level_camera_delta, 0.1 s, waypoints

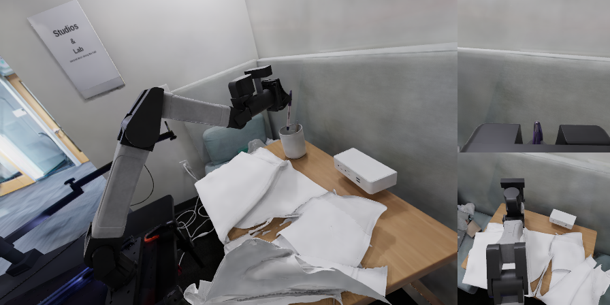R 134 235 657, 80 5 60, 60 2 -80, 8. Camera 477, -19 47 86, 93 37 0

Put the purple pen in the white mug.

R495474504502495495492
